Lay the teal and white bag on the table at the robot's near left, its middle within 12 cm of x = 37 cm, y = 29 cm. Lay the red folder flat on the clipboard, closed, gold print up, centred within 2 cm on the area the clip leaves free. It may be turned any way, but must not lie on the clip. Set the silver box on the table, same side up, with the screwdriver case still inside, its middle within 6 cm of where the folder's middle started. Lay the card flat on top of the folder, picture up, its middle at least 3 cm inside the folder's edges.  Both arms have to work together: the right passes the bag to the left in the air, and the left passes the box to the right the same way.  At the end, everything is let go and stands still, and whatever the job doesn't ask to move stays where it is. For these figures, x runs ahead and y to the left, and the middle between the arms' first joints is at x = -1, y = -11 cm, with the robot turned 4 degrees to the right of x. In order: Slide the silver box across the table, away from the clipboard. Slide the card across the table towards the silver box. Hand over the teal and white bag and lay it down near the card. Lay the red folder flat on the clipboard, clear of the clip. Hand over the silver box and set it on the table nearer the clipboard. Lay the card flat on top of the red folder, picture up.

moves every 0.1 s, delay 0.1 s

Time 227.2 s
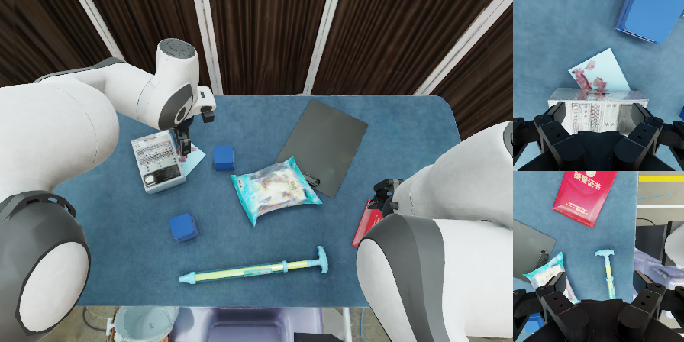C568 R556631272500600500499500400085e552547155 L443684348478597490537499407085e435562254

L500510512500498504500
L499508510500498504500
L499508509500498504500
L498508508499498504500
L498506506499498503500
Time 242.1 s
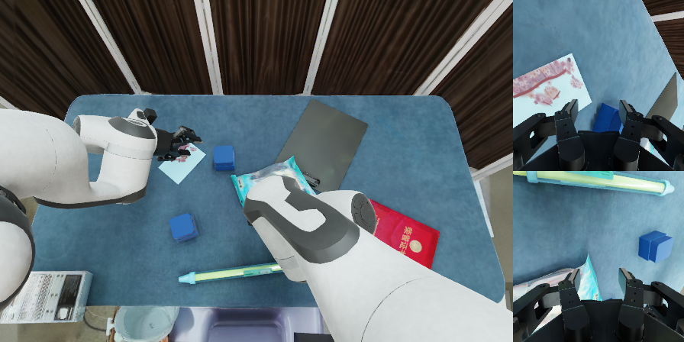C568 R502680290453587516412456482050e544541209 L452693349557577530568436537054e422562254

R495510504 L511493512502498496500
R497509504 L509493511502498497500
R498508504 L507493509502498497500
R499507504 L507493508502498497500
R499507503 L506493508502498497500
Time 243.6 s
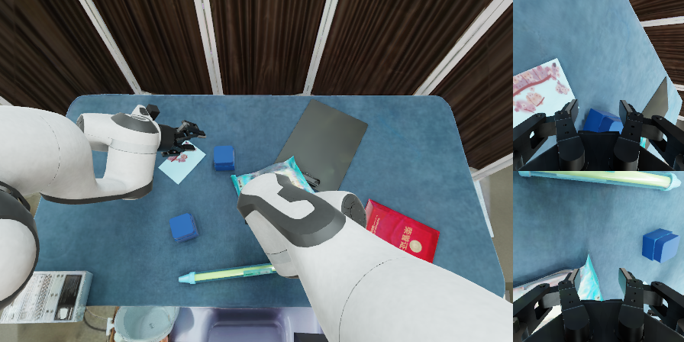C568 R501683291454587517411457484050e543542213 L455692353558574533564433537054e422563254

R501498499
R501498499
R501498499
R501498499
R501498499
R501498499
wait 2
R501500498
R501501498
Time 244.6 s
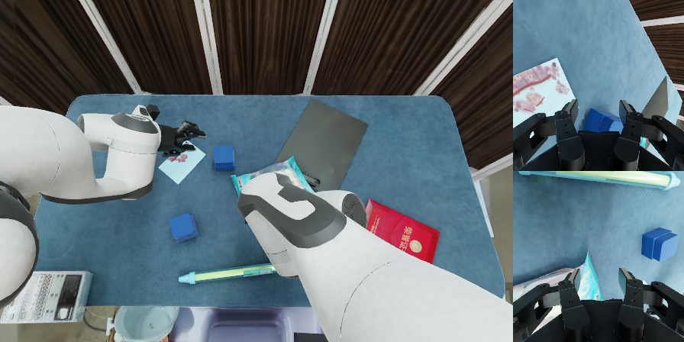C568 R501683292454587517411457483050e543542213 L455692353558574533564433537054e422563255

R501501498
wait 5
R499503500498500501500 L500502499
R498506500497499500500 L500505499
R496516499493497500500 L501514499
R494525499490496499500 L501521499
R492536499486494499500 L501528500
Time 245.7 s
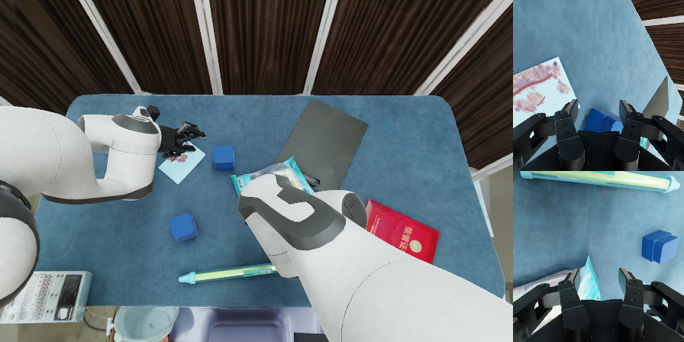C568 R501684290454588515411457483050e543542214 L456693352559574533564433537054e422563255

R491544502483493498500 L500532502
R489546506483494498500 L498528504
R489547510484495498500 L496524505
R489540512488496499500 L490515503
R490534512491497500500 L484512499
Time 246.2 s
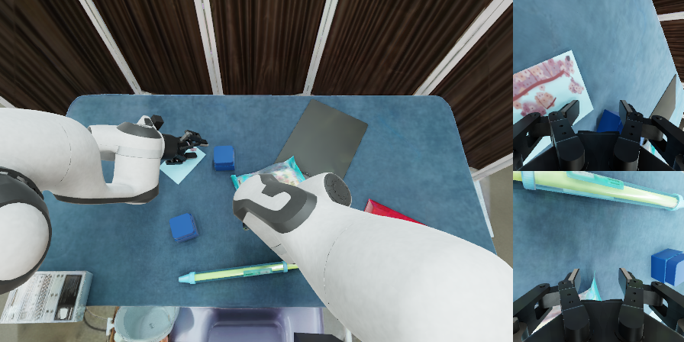C568 R499695288457590496411457483050e541546224 L456701351560573532563432537054e420568259

R491525511494499500500 L477510494
R492518510496500500500 L471508489
R494512508497500500489 L468508484
R495509507498500500489 L467508478
R495508506498500500475 L464507474
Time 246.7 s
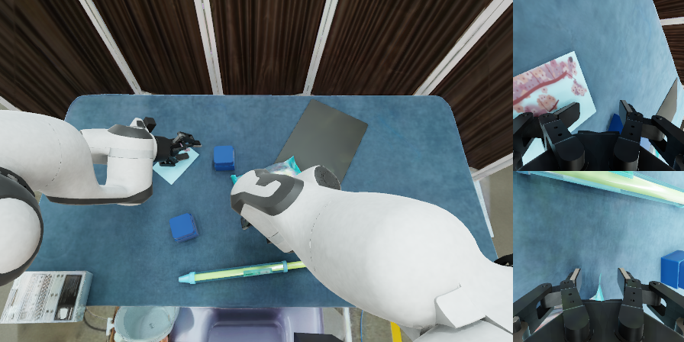C568 R497700290457590492412456484043e539551232 L449702350560573534563431536054e417568259

R496507505498500500483 L461508470499501503500
R496507505498499500467 L459508467498501503500
R496507504498499500476 L458508465498501503500
R497506503498500500479 L457509463498501503500
R498504502499500500488 L458509462498502503500
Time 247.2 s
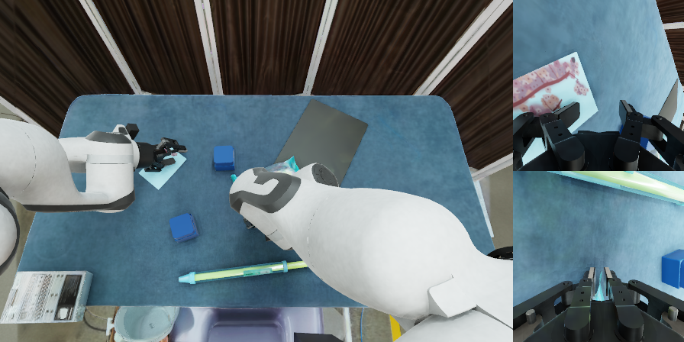C568 R497702291457590490412456484010e539552233 L438702345560572535562431536054e413566256

R500502501500500500493 L458509462497502503500
R500500500500500500493 L458509461497502503500
R500494499500500500494 L458509461497502504500
R500489499 L458509461497502504500
R499479498 L459509461497503504500
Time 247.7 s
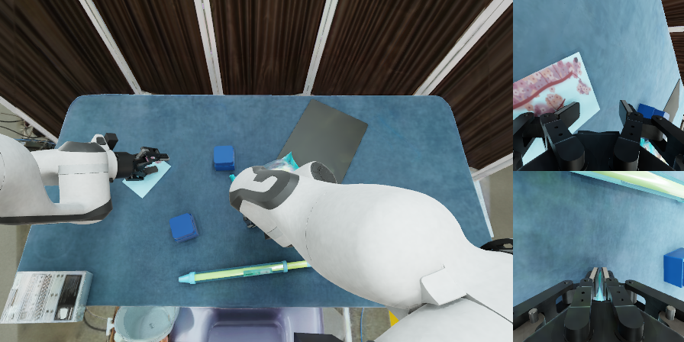C568 R496702292457590490412456485006e538552234 L425702338560572536562430536054e409563252

R499468498 L459509461497503503500
R494455498 L459509462497503503500
R490445498 L459509462497502503500
R492453495 L470509468497502503500
R488453492 L471510468497502503500
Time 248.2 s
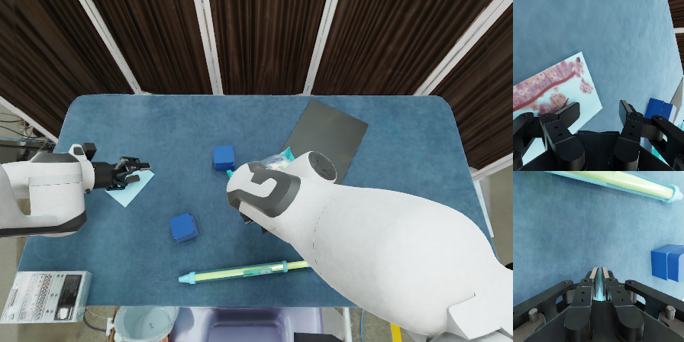C568 R494694294457590488412456485006e539549230 L412702330560572536562430536054e405562249

R486454490 L471510468497503503500
R490463489 L476510471497503503500
R491466490 L471510468497503503500
R493470490 L467510466497502503500
R497477490 L462510464497502503500
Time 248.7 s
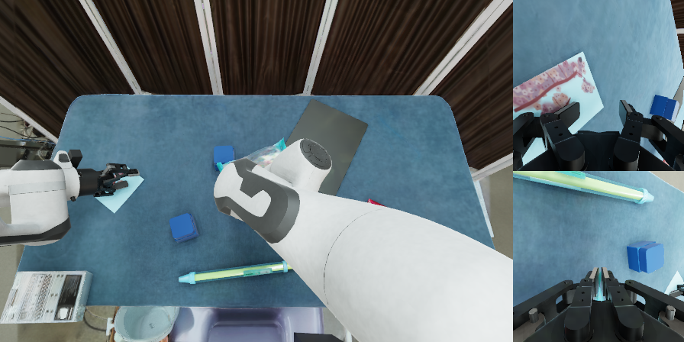C568 R488682294457589489412456485006e541545221 L404702325560572536562430536054e402561247

R500483491 L459510462497502503500
R502488491 L458510461497502503500
R503491491 L459510462497502503500
R503492491 L461510462497502503500
R503491491 L461511463496502503500
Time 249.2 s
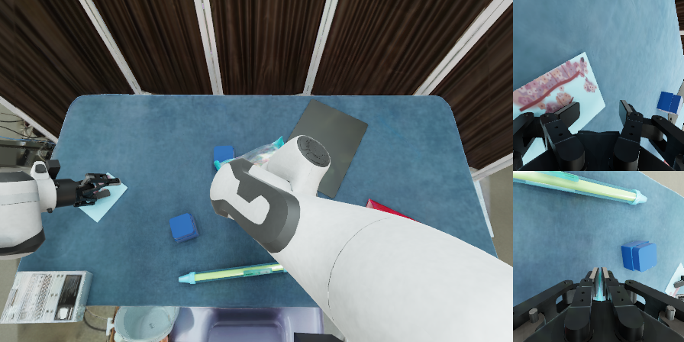C568 R487680293457590489412456485006e541544219 L391702317560572536562430536054e398561244

R503491492 L462511464496503503500
R502492494 L462511465497503503500
R501495497 L461511467497502503500
R500498499 L460511468497502503500
L459511470497502502500
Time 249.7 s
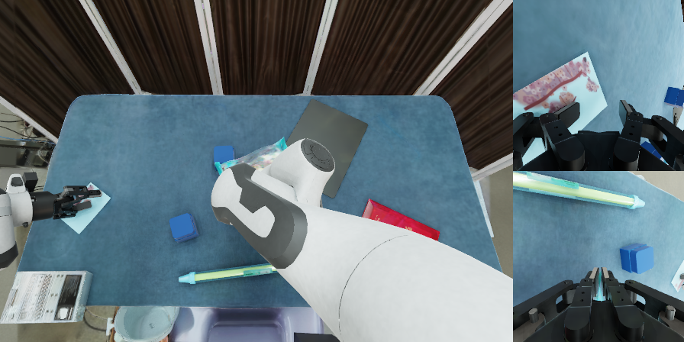C568 R488677291457590490412456485006e542543215 L380702309559572536562431536054e394561241

R499503501 L459511471497503502500
R499503502 L460511473497503502500
R499503502 L460511474498503502500
R499503502 L461511475498502501500
R499503502 L461511475497502501500
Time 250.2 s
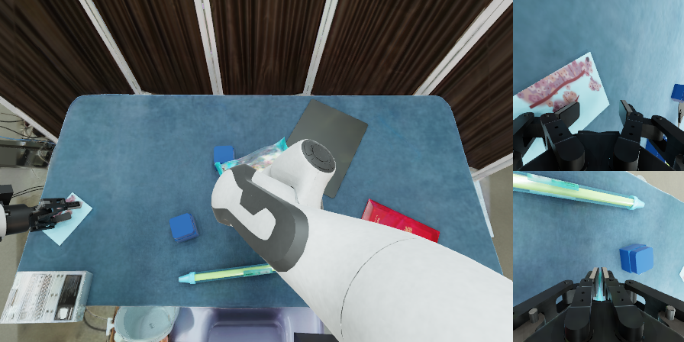C568 R488677291457590490412456484006e542542215 L365702300558573536563432536054e389562239

R499503502 L465509477497503501500
R499503502 L469506480497503501500
R499502503 L478495485497503501500
R499501503 L486485489497504502500
R499500504 L497477493497507502500
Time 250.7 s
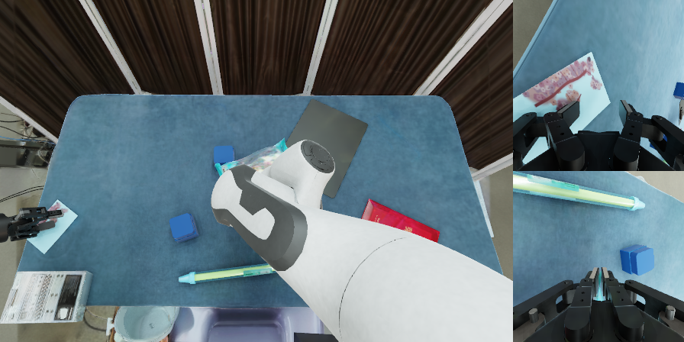C568 R488677290457590489412456485006e542543215 L355701294559573535563431536054e386563237

R499500504 L506471495497510502500
R499500504 L516474497497514501500
R500500503 L522479498497516501500
L523486499497516501500
L517492498497512501500
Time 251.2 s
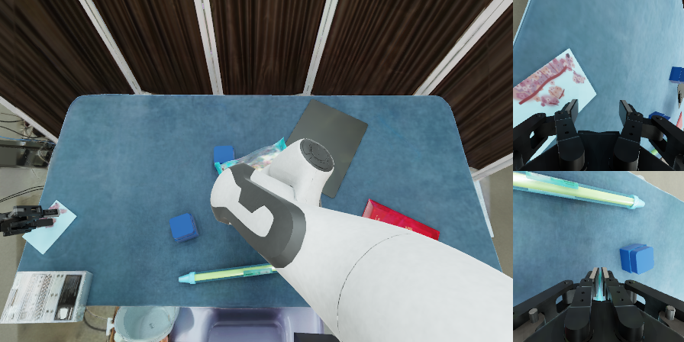C568 R487677291457590490412456485006e542543216 L358695293562573529567432528054e388560235

L514495497497511501500
L511495496498510502500
L509495496498510502500
L509495497498510502500
L509494498498509502500
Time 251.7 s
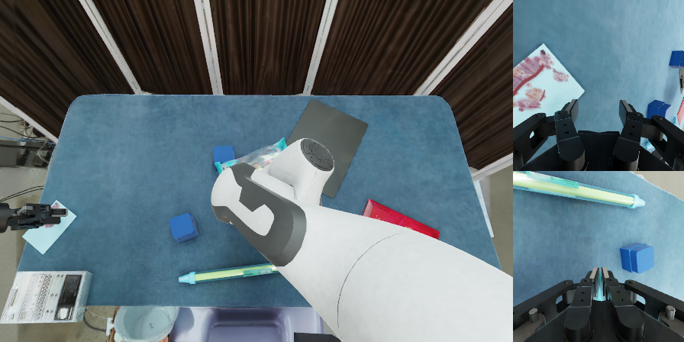C568 R488677292457590490412456485006e542543216 L364694294565573519570432520054e390560237

L509494498499509501500
L509494498499509501500
L505495497499507501500
L502495497498505502500
L500496497498503502500
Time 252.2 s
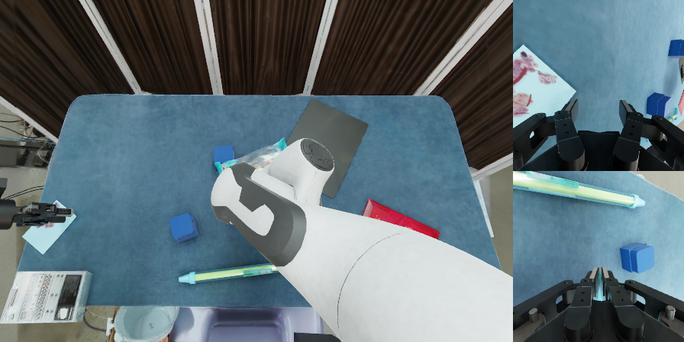C568 R488677292457590490412456485006e542543216 L367694294567573515572432514054e391560237

L499496497498503502500
L499496497498503502500
L499496497498503502500
L500495498
L500496498
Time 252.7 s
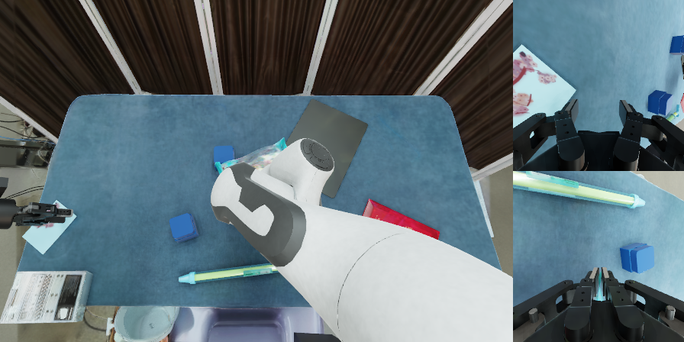C568 R488677292457590490412456485006e542543216 L367694294567574513572432513054e391560237

L500497498
L500499498
L500500498
hold
hold
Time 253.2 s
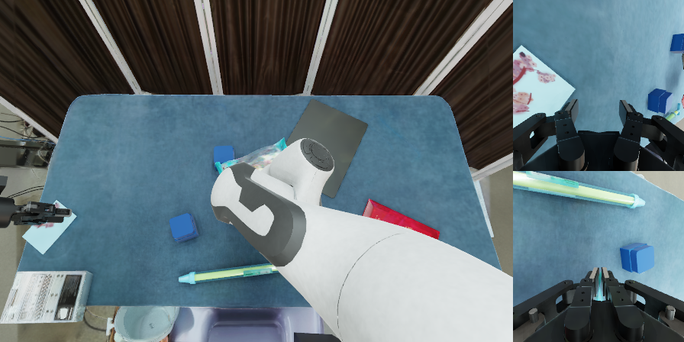C568 R488677292457590490412456485006e542543216 L367692294566574511573433513054e392559237

hold
hold
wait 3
R501499499500497500494 L499504499
R501499499500495500494 L498506499
R503497500500489500494 L495514499
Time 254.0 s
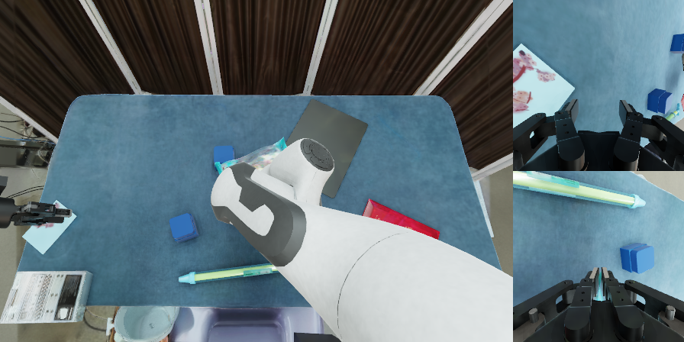C568 R488677292457590490412456484006e542543216 L367692293566574511573433513054e392559237

R505495500499484500494 L492521499
R506492501499479500494 L488530499
R507490504498475500494 L484536500
R508490505498473500494 L481535503
R508491506498472500494 L480532505503500501500
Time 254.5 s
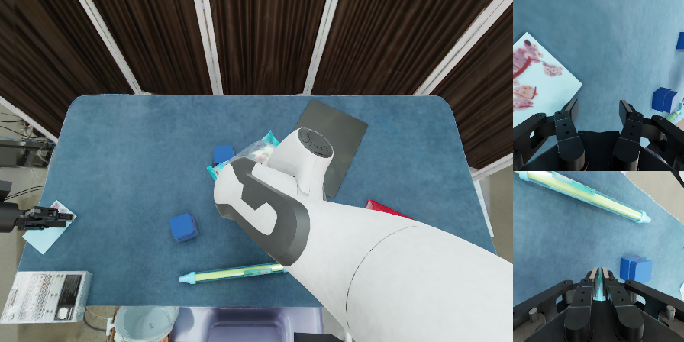C568 R490676291461590482417457464006e543543216 L366698291567574509573433515054e390561239

R508492506498472500494 L478524507504500501500
R508493506497472500494 L476518507504500501500
R509493505497472500494 L472516506504500501500
R510492506497472500494 L470514505503500501500
R510492506497472500494 L468513503503500500500
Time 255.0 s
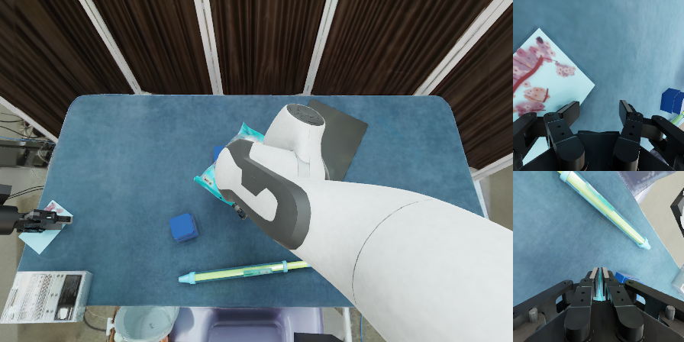C568 R492673291469590470435457438006e543544220 L362702291566574510573433515054e387565241

R511492506498472499494 L468512501
R511492506498472499494 L471509500
R511491506498471499494 L473507500
R511491506497471499494 L480497501502502500500
R510490506497471498494 L487487502502502500500
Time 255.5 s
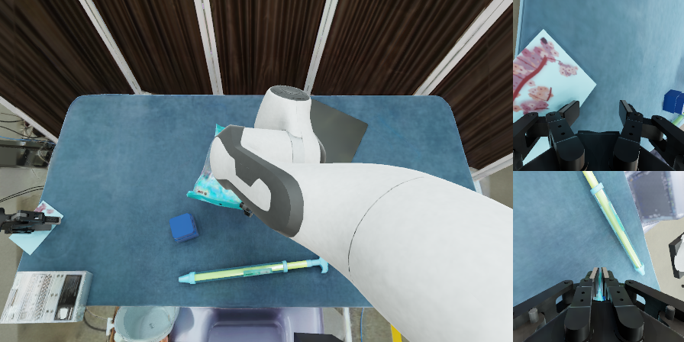C568 R496670292481590462460457419006e542546223 L354701290566574512573433516054e384567241

R510490506497472498494 L499479504503502497500
R509491506498472498494 L510473505503501496500
R509491505498472498494 L524472506504499493500
R510490505498472498494 L534474506504498491500
R509491504498476498494 L544478507504497489500
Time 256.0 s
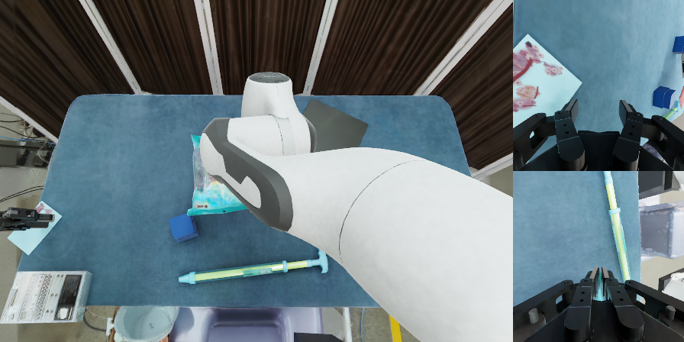C568 R499667293496591458491458410006e541547226 L356694291569571511570430513054e385565239

R508491504498480498494 L549481509505496487500
R506493503497486498494 L551482509505495487507
R505494502497491497494 L550482509505494487507
R504496502498495497494 L549481509505494487509
R503497502498497497494 L548480509506494488500
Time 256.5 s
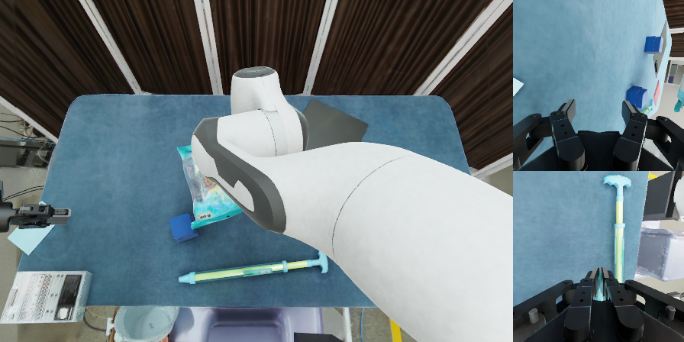C568 R501666294504591458509458410005e541547227 L373688292579559515558419513061e388561237

R503497501498498497494 L548480510506495488506
R503496501498499497494 L548479510506495488500
R502497502 L548479510506495488505
R501498502 L548480510507495488500
R501499502 L547480510507495488505
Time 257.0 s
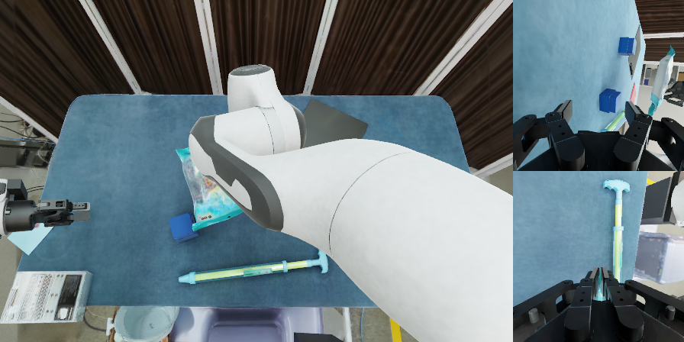C568 R501665294506590457511456411005e540548227 L391682295587545520543411513069e391558236

L547481509507495488500
L546481509507495488505
L546481510507494488500
L546480510507494489505
L546480510507494489500
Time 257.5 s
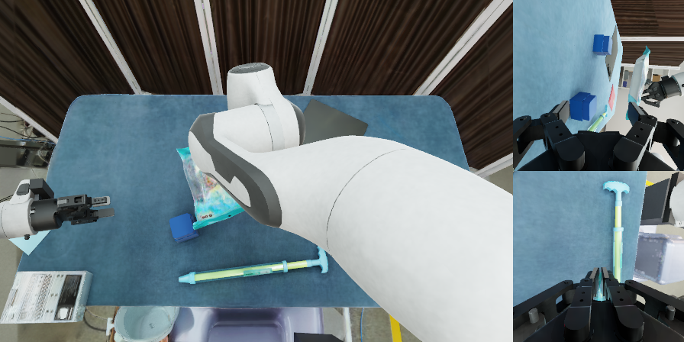C568 R502665295507590456510456411005e540548228 L408677297592530524528405511076e394557235

L546480510507494489506
L545480510507494489500
L545481511507495489506
L544482512507495490500
L544484514507495491500
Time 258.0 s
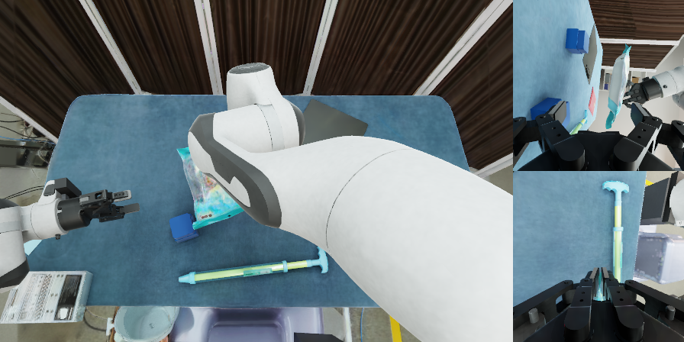C568 R501665295507590456509456411005e540548228 L426671299595514528513401508084e397555236

L541486516507495493500
L530490514506496495500
L525491514505496497500
L520492514505496497500
L518493514505496497500
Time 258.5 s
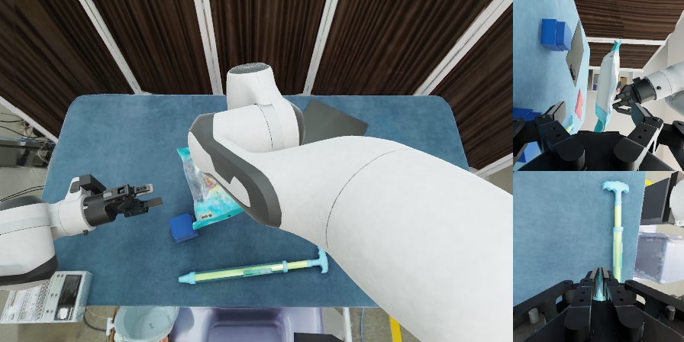C568 R501665295507590456509456411005e540548228 L440667302595505530504400505085e400555238

L517494513505496498500
L515495512504496498500
L512496511504496499500
L510497511504496499500
L508498511504496499500
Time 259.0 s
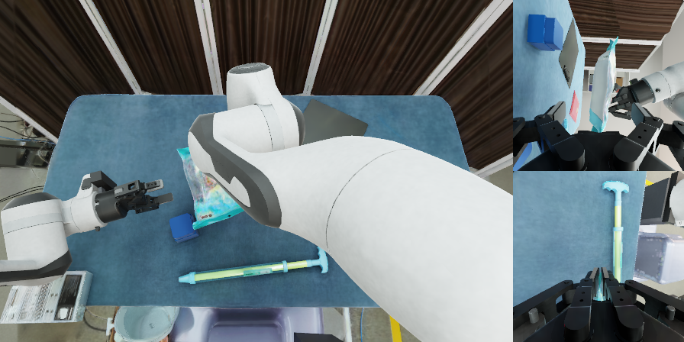C568 R501665295507590456509456411005e540548228 L446666304595502530501400504085e402555239

L508498511504496499500
L506499510504496499500
L505499510504496500500
L504500509504496500500
L502500509504496500500
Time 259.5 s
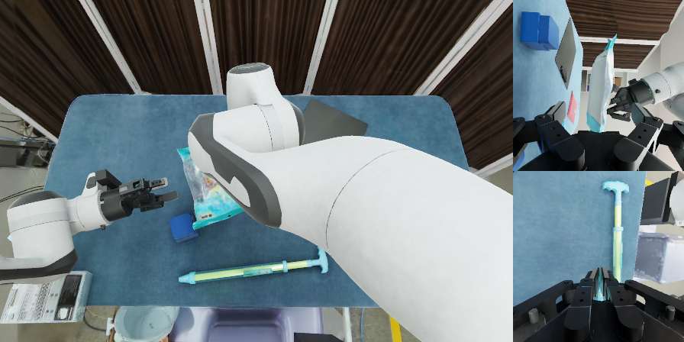C568 R501665295507590456509456411005e540548228 L449665305595501530500400504085e403555239

L501500509504496500500
L500501509504496500500
L500501508503496500500
L500501508503496500500
L500501507503497500500
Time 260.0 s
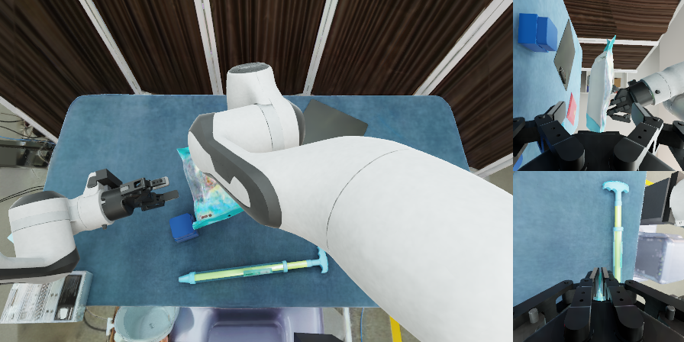C568 R501665295507590456509456411005e540548228 L450665306595500531500400503085e403555240

L499502505
L499503503
L498503502
L498502501
L498501501
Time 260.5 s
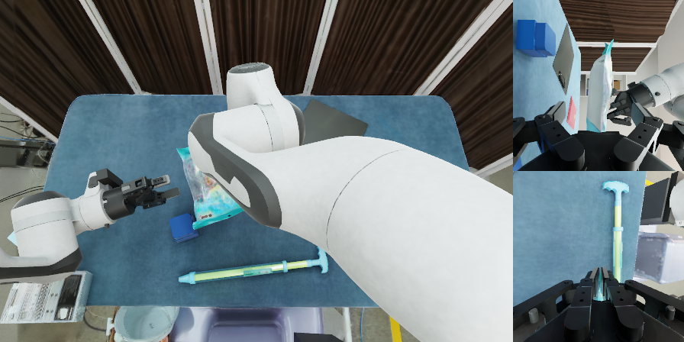C568 R501665295507590456509456411005e540548228 L450665307594500533500400500085e403555240

hold
hold
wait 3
L503500502
L506499503
L515499506
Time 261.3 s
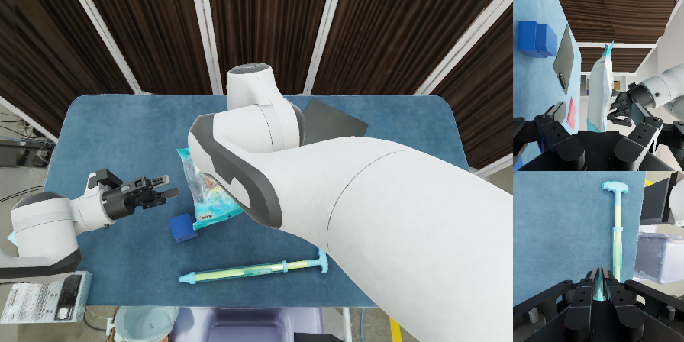C568 R502665294507590456509456411005e540548228 L450665307594500534500400500085e402556240

L522498508
L531498510
L537499511
L537500510
L533501509
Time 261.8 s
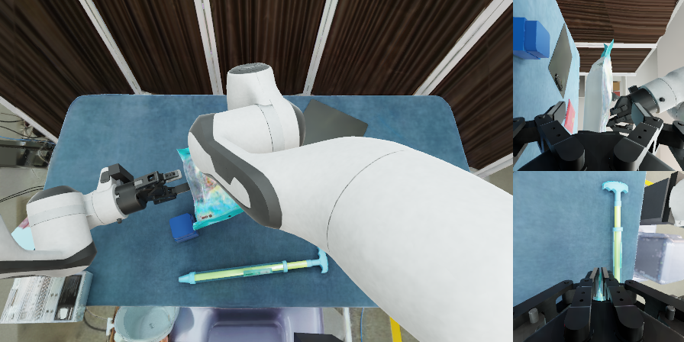C568 R502665294507590456509456411005e540548228 L458664311594499534499400500085e405556241

L523501506499500501460
L514501504499500501460
L507501502500500501460
L502501502500500500460
L501501501500500500460
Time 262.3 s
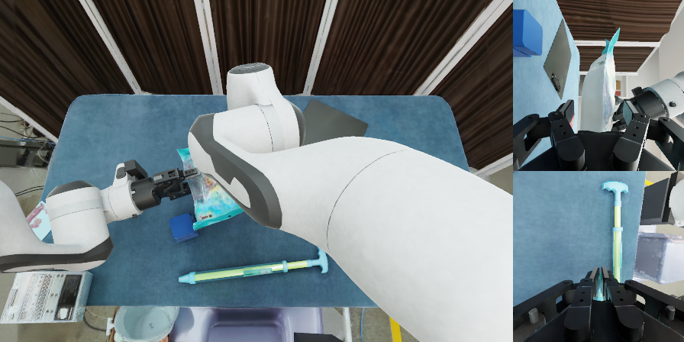C568 R502665294507590456509456411005e540548228 L466664313594500533499400500060e408555242

L501501501500500500460
L501501501500500500460
L501500501500500500462
L502499501500500500468
L501499501500500500468
